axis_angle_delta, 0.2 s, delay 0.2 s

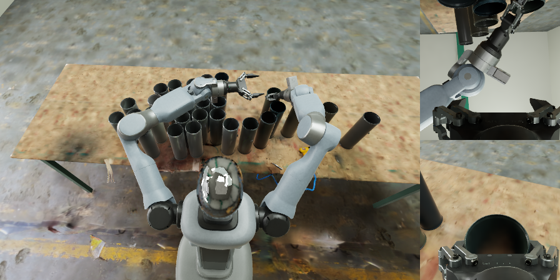R 737 -307 244, 65 24 -72, 34 -94 -1, 88. L 584 -190 474, 19 -98 -4, 97 19 14, 103. Camera -198 14 1224, 53 3 -85, 4 -100 -1

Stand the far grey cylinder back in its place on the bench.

right position: -0.1 0.1 -0.4; rotation: -0.33 0.79 0.52 0.3; gripper: 4.7
left position: 0.0 0.0 0.0; rotation: -0.48 0.16 0.86 0.1; gripper: 10.3
